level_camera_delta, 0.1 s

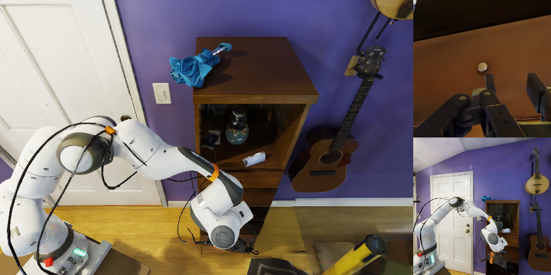R 105 927 460, 17 76 63, -96 -1 27, 36. Camera 401, 0 72 69, 100 0 0

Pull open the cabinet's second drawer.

R523503503506498497501
